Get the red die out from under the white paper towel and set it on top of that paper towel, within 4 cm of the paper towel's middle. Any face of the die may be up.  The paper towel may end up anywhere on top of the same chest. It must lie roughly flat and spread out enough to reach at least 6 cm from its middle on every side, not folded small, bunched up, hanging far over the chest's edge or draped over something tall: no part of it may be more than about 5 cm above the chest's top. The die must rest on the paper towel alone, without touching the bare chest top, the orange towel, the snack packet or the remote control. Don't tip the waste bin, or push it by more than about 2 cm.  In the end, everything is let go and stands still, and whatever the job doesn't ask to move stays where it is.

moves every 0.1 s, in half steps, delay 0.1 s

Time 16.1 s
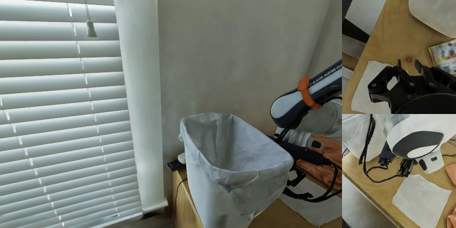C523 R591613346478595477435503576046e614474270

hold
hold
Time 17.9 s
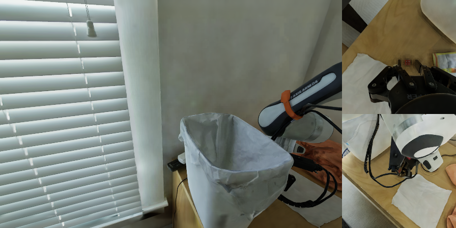C523 R588623347479593469419501559046e613482279

R496498496497496506500
R496496496497496506500
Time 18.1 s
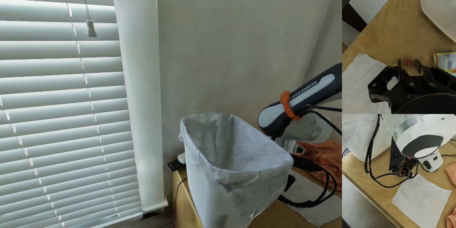C523 R588624347479593469419501559046e612483279

R496494496497496506500
R496494496497496506460
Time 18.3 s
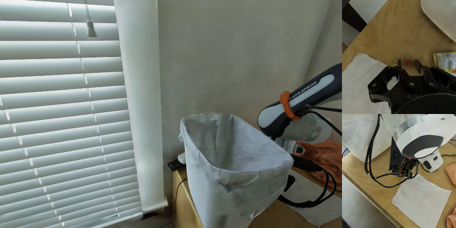C523 R588624347479593469419501558045e613483279

R496494496497496506460
R498496496499496504460
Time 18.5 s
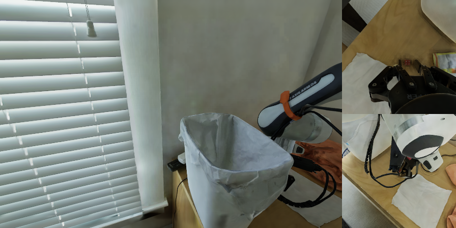C523 R587623347479592468418501558033e613483279

R498496496499498504467
R500498497499498501477
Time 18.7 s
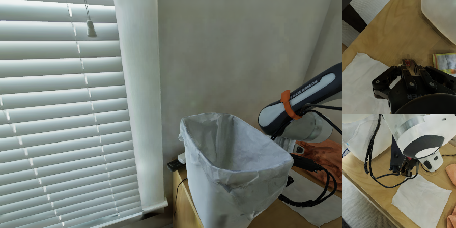C523 R587623347478592468418500557013e614483279

R499498499499500501487
R499500499500500500488
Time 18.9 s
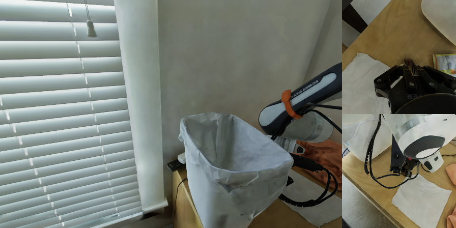C523 R587623347477592467418500557013e614483279

R497500500500500500488
hold
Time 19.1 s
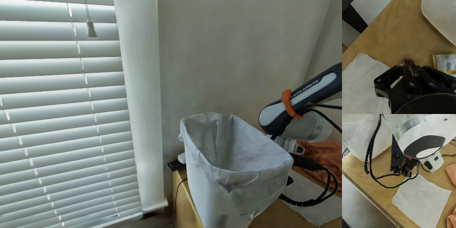C523 R587623347477592467418500557013e614483279

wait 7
R501482501
R503462500
R528438499
R557418498
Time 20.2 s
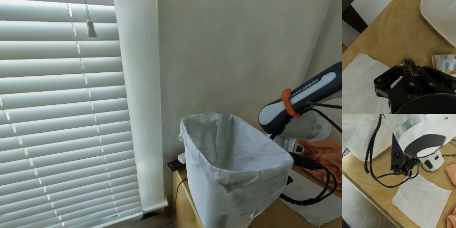C523 R588620347477592467418500557013e614482278

R586428496
R604446494
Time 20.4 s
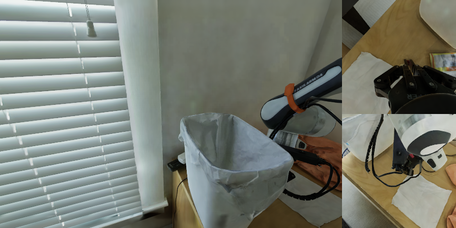C523 R592616348477592467418500557013e616480277

R596468488
R594484484
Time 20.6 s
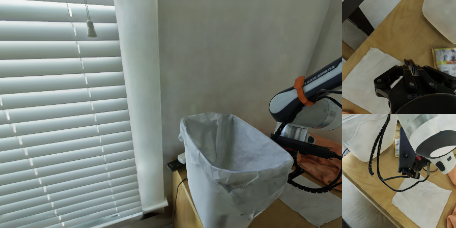C523 R599613349477592468418500558013e618479276

R593492483
R583492482
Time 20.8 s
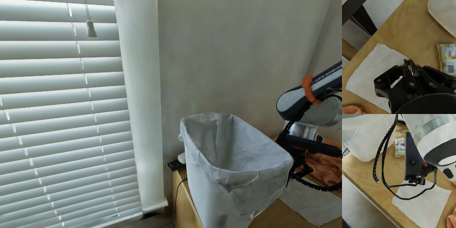C523 R606613349477592467418500558013e620479276

R586492484
R589494484
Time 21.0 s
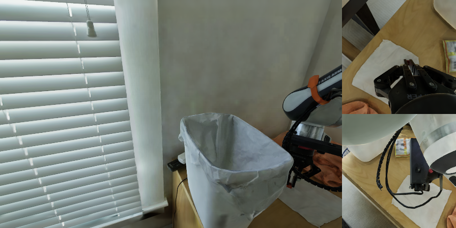C523 R612613349477592467418500558013e622479276

R582494486
R569508488
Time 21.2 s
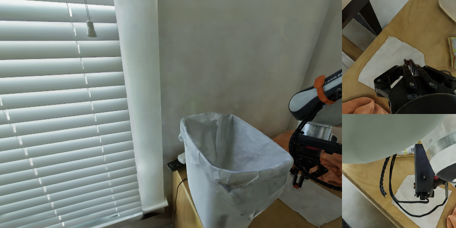C523 R619613348477592468418500558013e624479276

R553520490
R539528490
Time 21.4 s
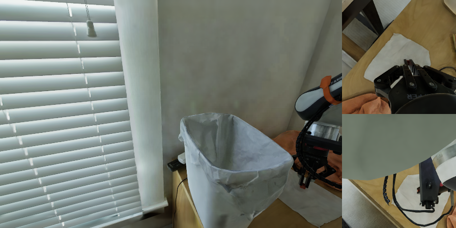C523 R624614348476592467418499558013e625479276

R532532492
R527532498
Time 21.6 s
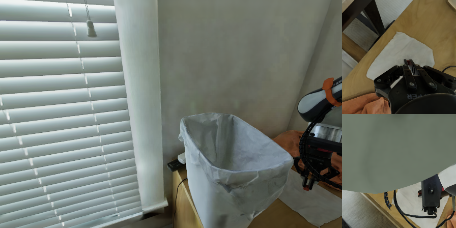C523 R625616347476591467418500558013e626480277

R527526503
R521520506
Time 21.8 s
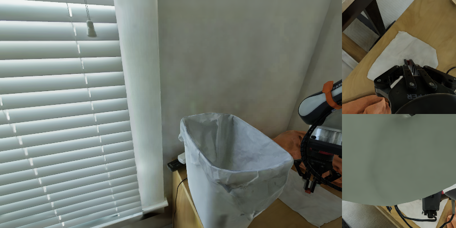C523 R626618346476591466418500558013e626481277

R517518508
R514518508
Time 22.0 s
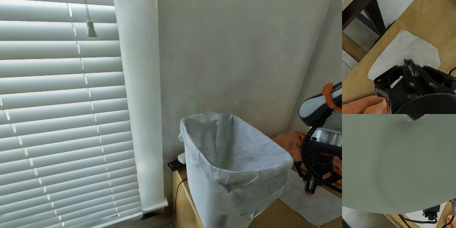C523 R627619346476591466418500557013e626481278

R512522508
R512522508
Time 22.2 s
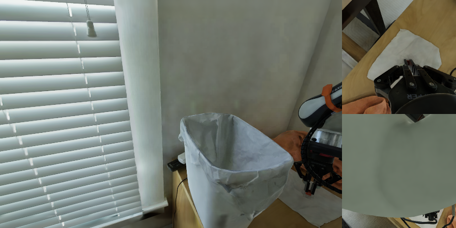C523 R627620346476591466418500557013e627482279

R512518508
R510512507
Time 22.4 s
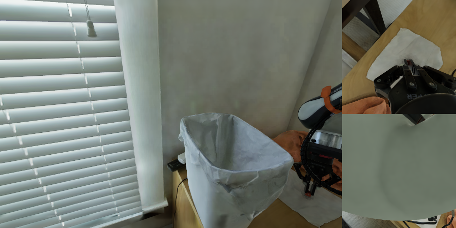C523 R627621346476591466418500557013e627482279

R510508507
R510504507
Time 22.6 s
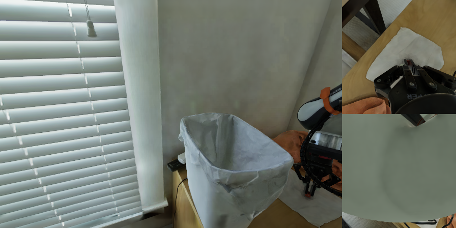C523 R627622346476591466418500557013e627483279

R510504507
R510504507
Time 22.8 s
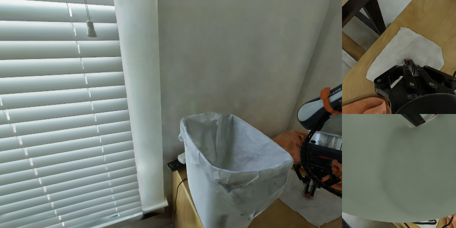C523 R627622347477591466418500557013e627483279

R509504505
R507504501
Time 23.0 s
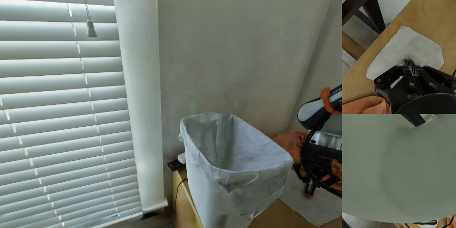C523 R628622347477592467418500557013e627483279

R504502498
hold
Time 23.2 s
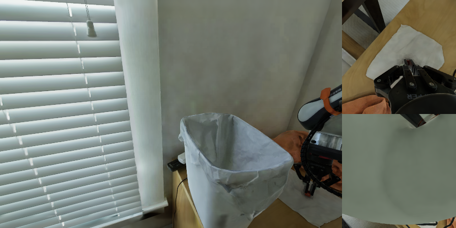C523 R628622347477592467418500557013e627483280

hold
hold
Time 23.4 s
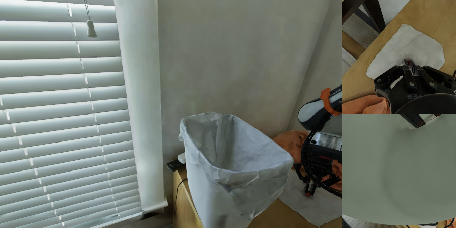C523 R628622347477592467418500557013e627483280

hold
R499500499500500500528
R499498499500500500528
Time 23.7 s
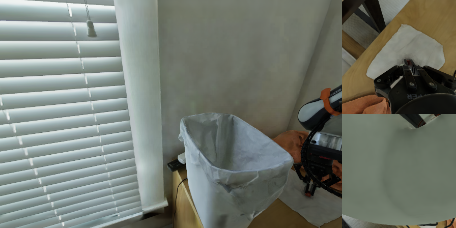C523 R628622347477592467418500557013e627483280

R499498499500500500528
R499496499500500500518
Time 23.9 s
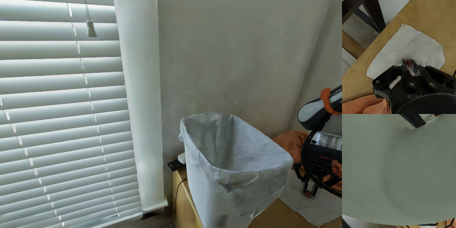C523 R628622347477592467418500557036e627483280

R499478499500500500509
R499460499
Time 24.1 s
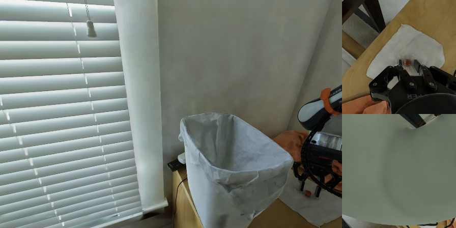C523 R628622347477592467418500557041e627483279

R499414499
R498372496
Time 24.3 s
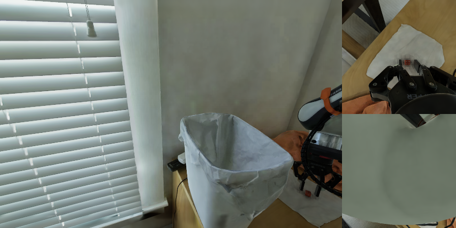C523 R629619348478592468417500556040e627481278

R497354492
R495354490
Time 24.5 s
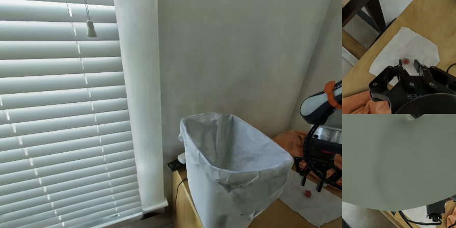C523 R629609349478592468417499556040e626477274

R495396487
R495438487
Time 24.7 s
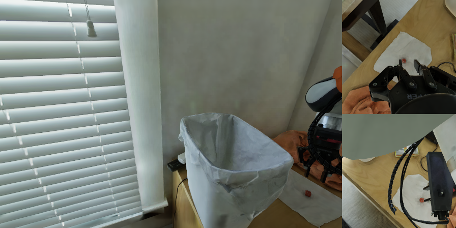C523 R629601349477592469417498556040e626474270

R497472486
R495490485496504499500
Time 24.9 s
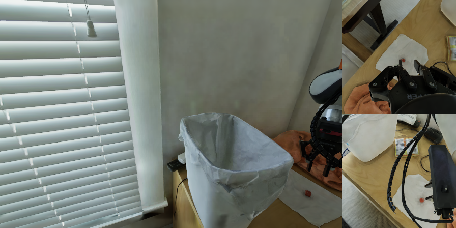C523 R629599349477593469417498556040e626473269

R495494485496504499500
R495492487496504499500
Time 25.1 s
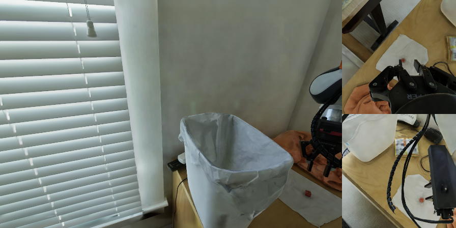C523 R629600348477592469417499556040e626473269

R495490490
R497490494
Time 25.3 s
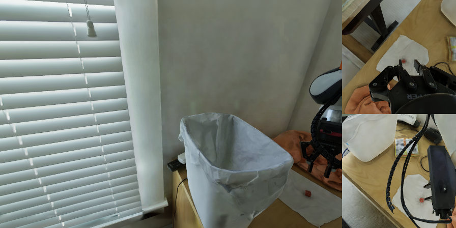C523 R629600348477592468418499557040e626473269

R498490496
R499492499
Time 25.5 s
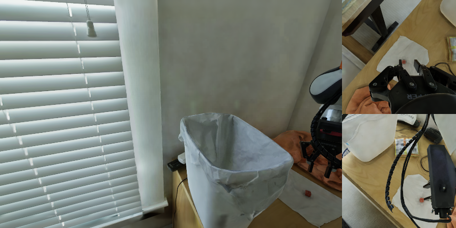C523 R628599347477592468418500557040e626473269

R500496497
hold
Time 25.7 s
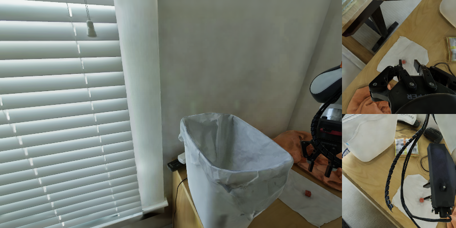C523 R628598347477592468418500557040e626473268

hold
hold
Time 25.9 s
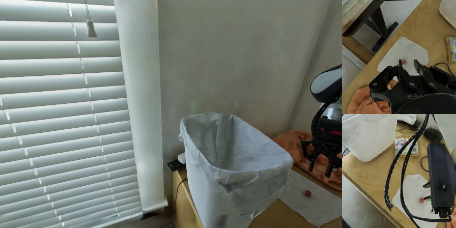C523 R628598347477592468418500557040e626473268

hold
hold
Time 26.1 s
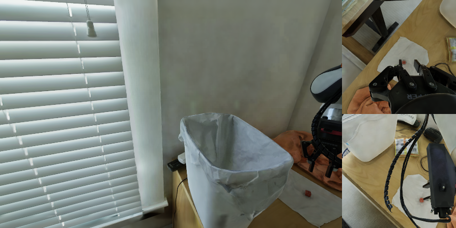C523 R628598347477592468418500557040e626473268

hold
hold
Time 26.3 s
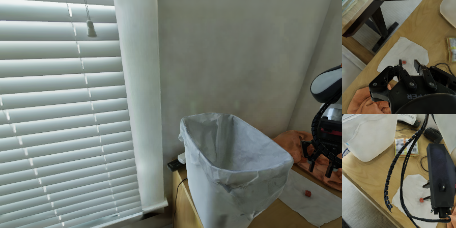C523 R628598347477592468418500557040e626473268

hold
hold
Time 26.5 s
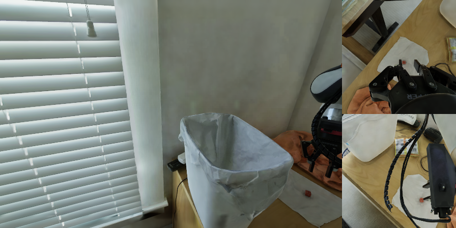C523 R628598347477592468418500557040e626473268

hold
hold
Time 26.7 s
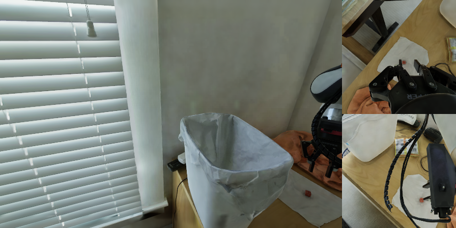C523 R628598347477592468418500557040e626473268

hold
hold
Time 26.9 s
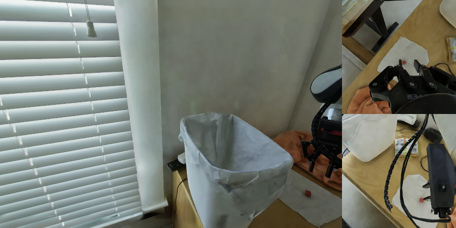C523 R628598347477592468418500557040e626473268

hold
hold
